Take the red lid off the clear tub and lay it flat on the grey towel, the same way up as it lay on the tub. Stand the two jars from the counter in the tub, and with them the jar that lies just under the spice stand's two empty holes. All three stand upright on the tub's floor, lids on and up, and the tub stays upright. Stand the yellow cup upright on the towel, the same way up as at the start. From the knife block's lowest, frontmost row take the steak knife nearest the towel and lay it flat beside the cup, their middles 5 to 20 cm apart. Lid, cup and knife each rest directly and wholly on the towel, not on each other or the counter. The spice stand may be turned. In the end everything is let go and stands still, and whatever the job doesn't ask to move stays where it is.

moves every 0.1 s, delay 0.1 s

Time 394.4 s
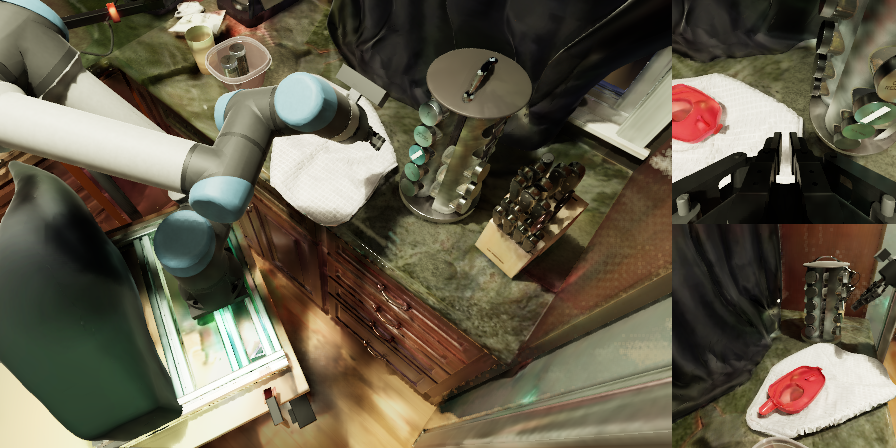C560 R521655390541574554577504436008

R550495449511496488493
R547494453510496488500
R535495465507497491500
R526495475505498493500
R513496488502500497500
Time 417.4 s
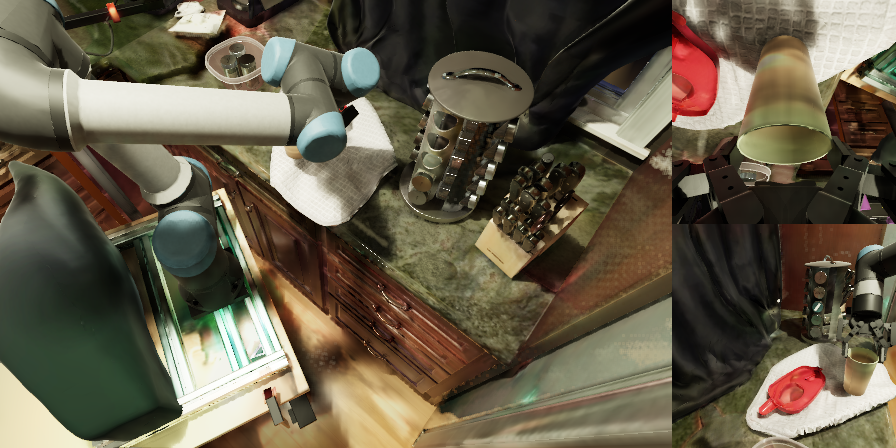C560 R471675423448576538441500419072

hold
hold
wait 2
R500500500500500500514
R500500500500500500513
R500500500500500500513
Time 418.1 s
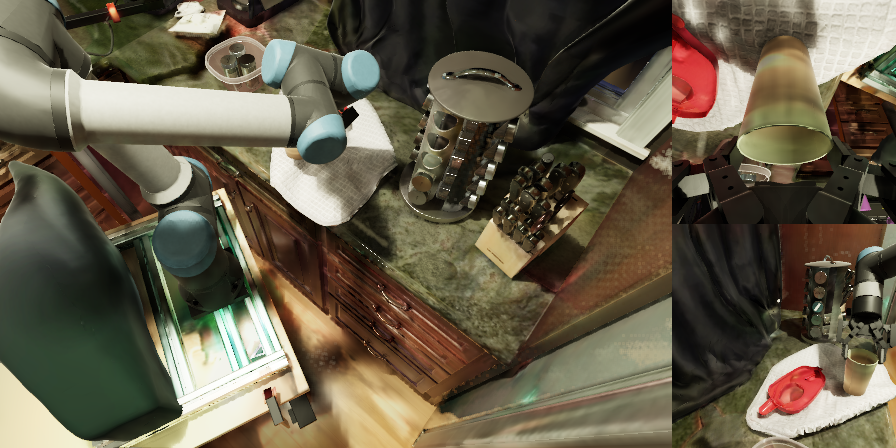C560 R471675423448576538441500419076

R500500500500500500509
R506492496
R511484492
R518469487500499495500
R521461485500497489500
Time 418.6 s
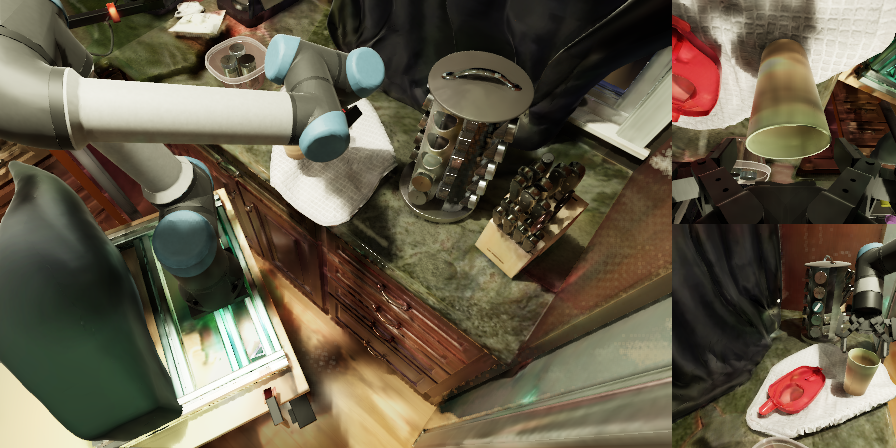C560 R474670420448577537441500419085

R528456479500495480492
R532459474499494475492
R541473462499494471486
R547486454499493470493
R552497447499493469488
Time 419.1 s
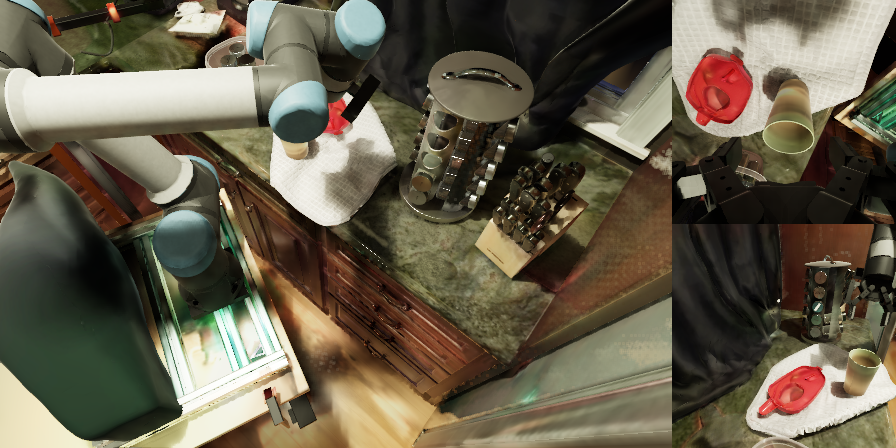C560 R488656408473590533451517414074

R552499446499492468494
R553501445499493467489
R553500445498492467494
R552500446498493467488
R552500446498492467493
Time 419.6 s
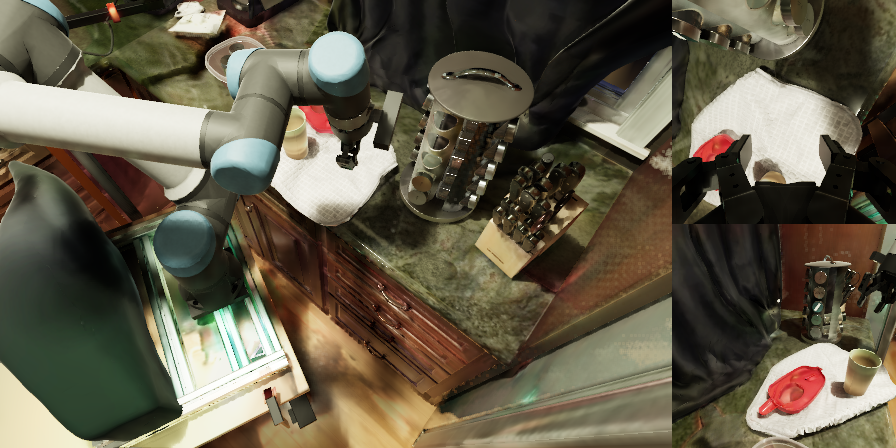C560 R512657383518593531476535409059

R552500446499492467488
R552499446499492467494
R552499446499492468488
R552499446498493468494
R552501448498493469488
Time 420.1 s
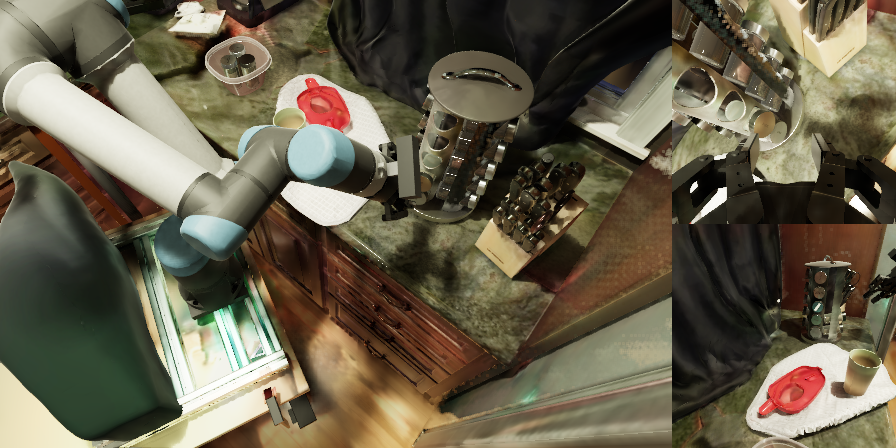C560 R537657358558573535507538408044

R551502451499493470494
R550509468499493472489
R548514484499493473495
R537516501499495480493
R526514506500496486500
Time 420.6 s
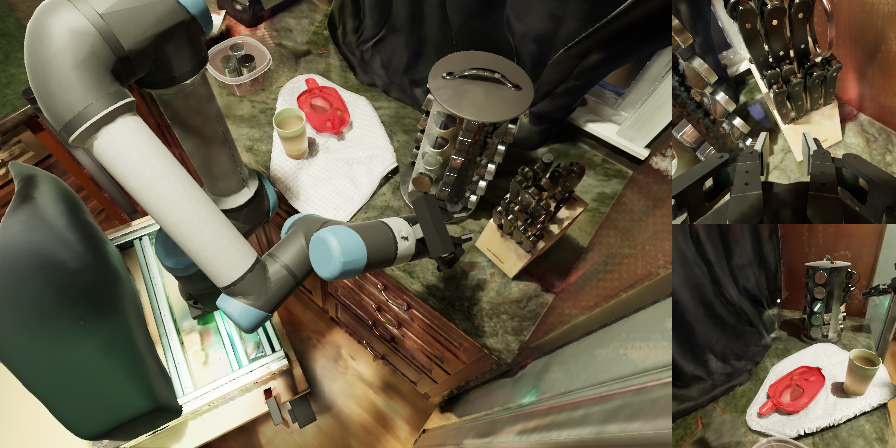C560 R560660343581542541532527409030

R512507507500498493500
R505502503500499497500
R501498501
hold
R501498501
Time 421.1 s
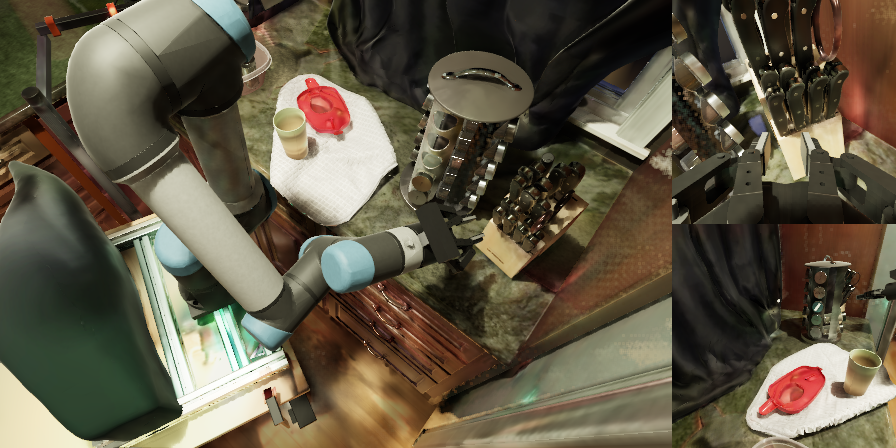C560 R565663344583535543537524410028

R501497500
R500498500
hold
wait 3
R500499503500504500500
R500499506500509500500
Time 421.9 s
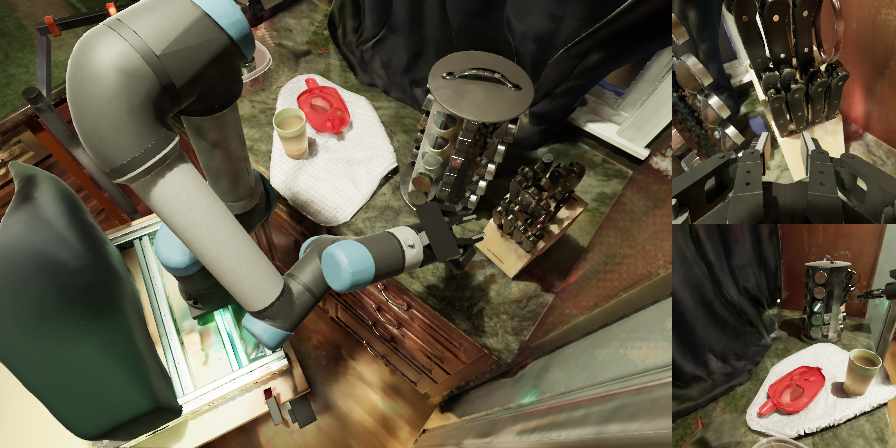C560 R565663344584534542536523410028

R500499512500516500500
R500500514500519500500
R500501513501517500500
R500502509501513500500
R499503505501507501500
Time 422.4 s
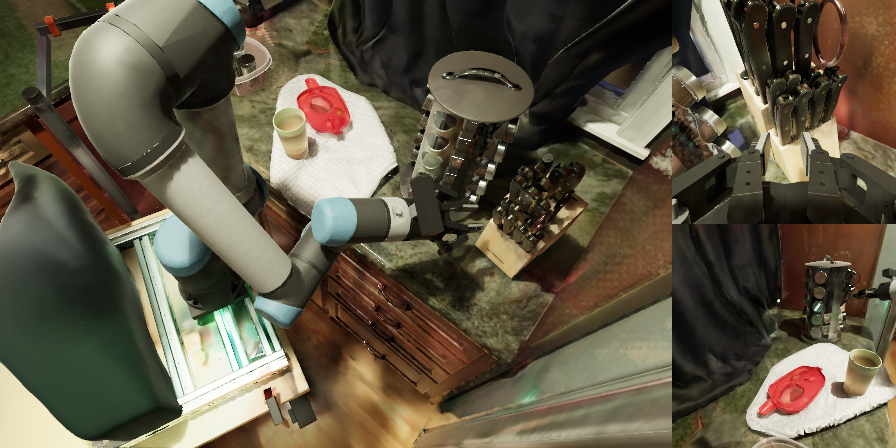C560 R565661349592533520513523404028

R499503503
R499503500
R499503500
R499503500
R499503500
hold
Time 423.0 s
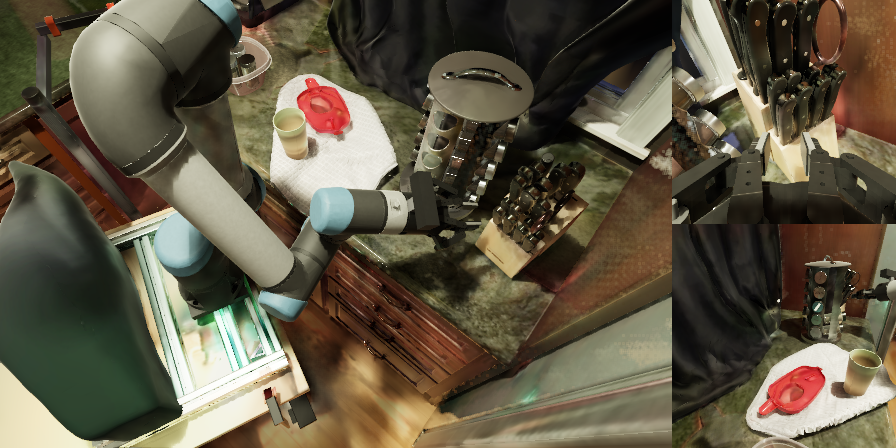C560 R565662350592534518510524403028

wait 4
R507503502
R514505504500502500500
R521507506
R522507505
R519506504
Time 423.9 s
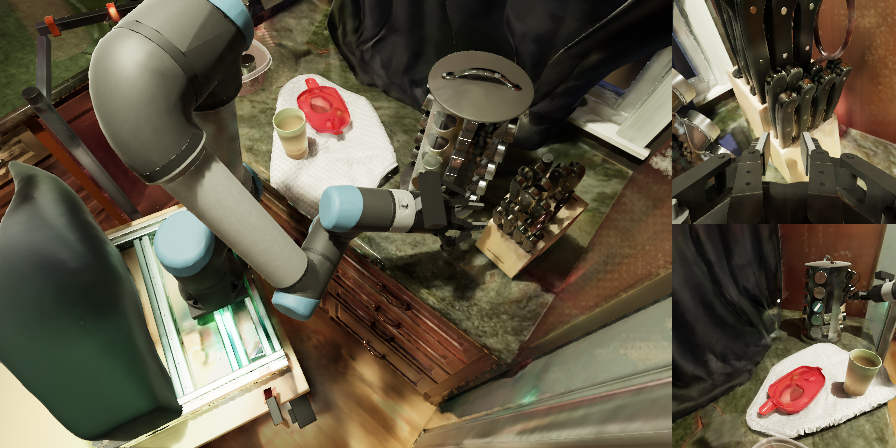C560 R570664352592534516508524403028

R516504503
R512502502
R511502501
R507500501
R504499500
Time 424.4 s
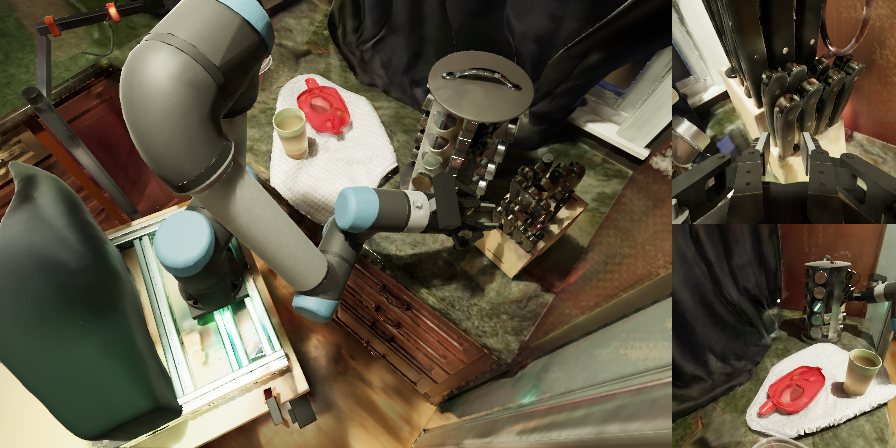C560 R575667353592534516508524403028

R501498500499501499472
R501498500500501499472
R501499500500500500472
R501499500500500500481
R501499500500500500481
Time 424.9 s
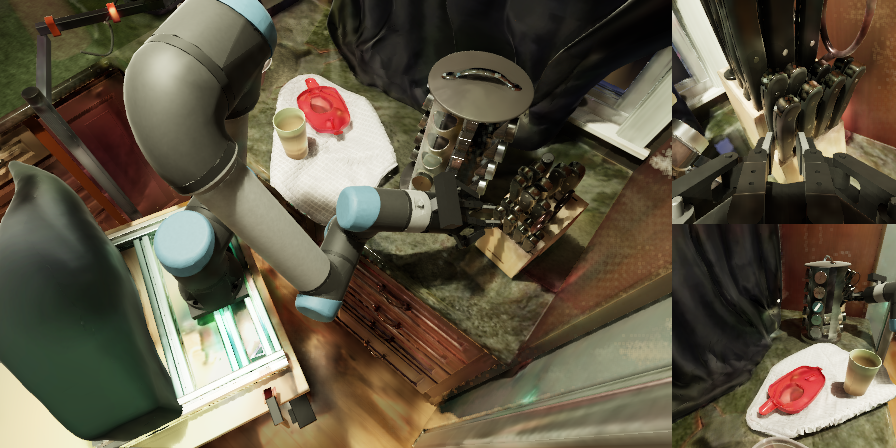C560 R576667353593534516508524403020

R501499501500500500481
R500500500
hold
hold
hold
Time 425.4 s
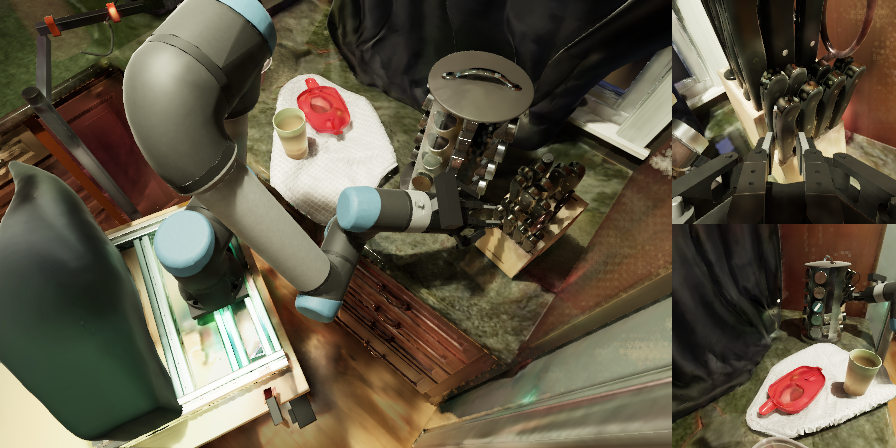C560 R576667353593534516508524403020

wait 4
R498494499
R496489498
R493481495
R491478494
R488471492
R486466491
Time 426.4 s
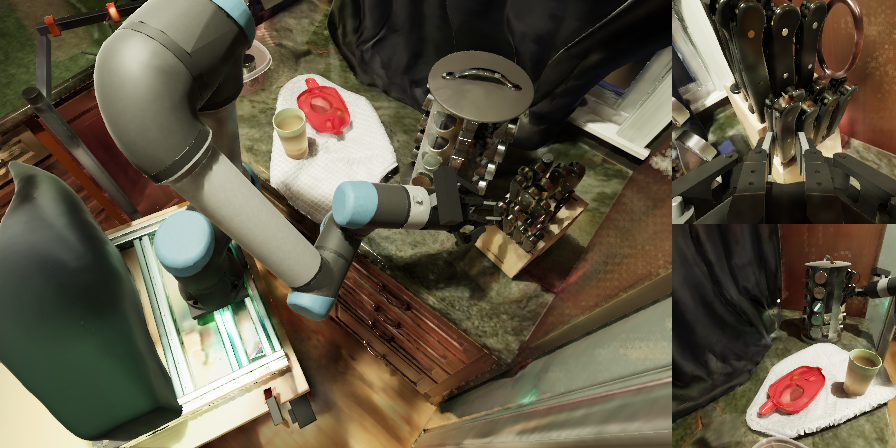C560 R573659351592534516508524403020

R485464490
R485464490
R479476492
R472486494
R461497497500501501490
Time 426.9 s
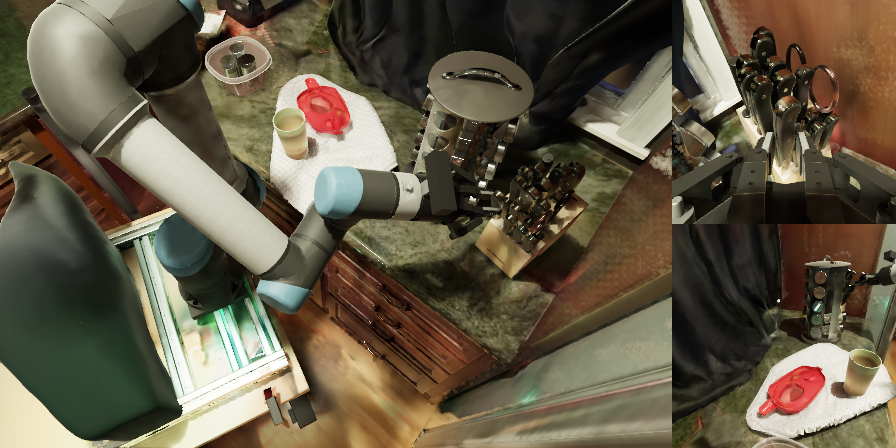C560 R566646347592535516508524403020

R455500498501502502490
R459506503505505509490
R467511508509508515490
R468516515513512523490
R465519518515514527490
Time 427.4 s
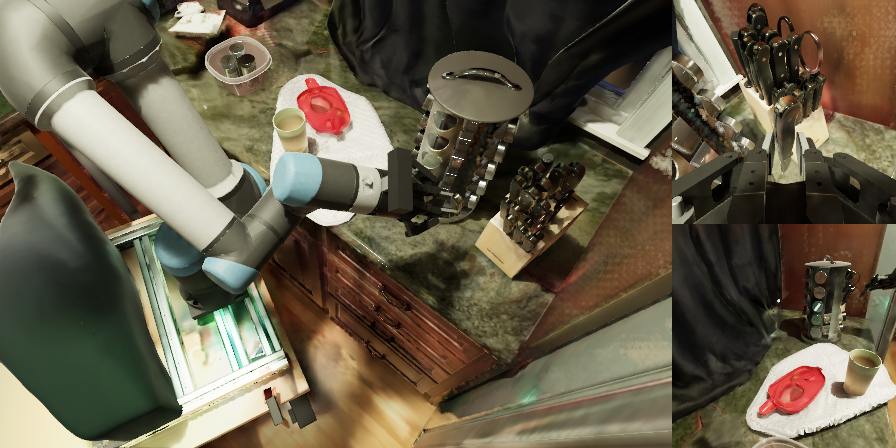C560 R548649348588547513497532405020

R463519520516515529490
R465519521517515529490
R466518523517516529490
R467518524517516529490
R468518526516515529490
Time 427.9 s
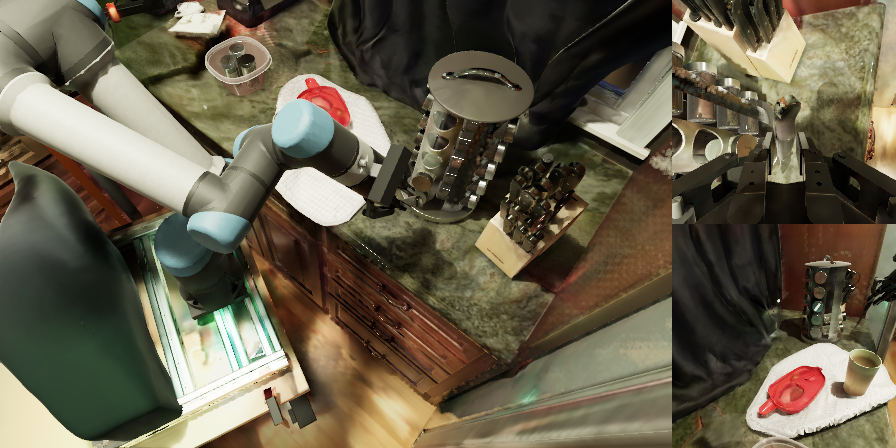C560 R532660358559580512456544421020

R468518526516515529490
R470519528517515529490
R471519528517516529490
R474518530517515529490
R474518530517515530490
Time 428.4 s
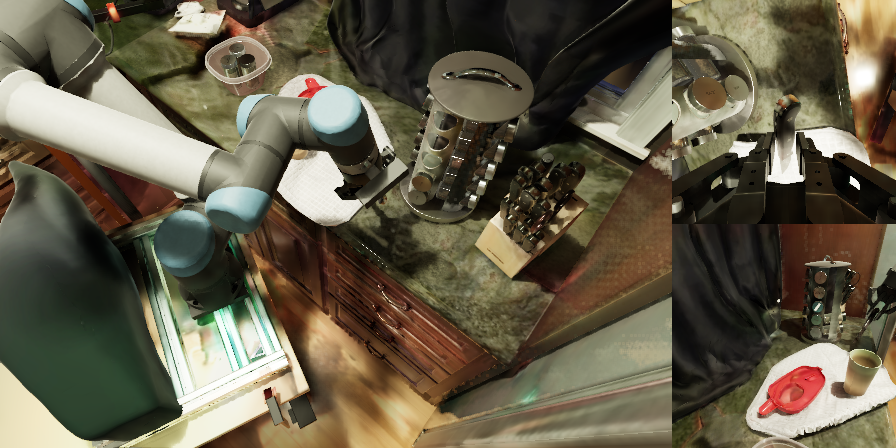C560 R515670372517595527418529450020

R475518531517515530490
R475518532517516529490
R476517532516515529490
R475517532516515529490
R479521528514512525490
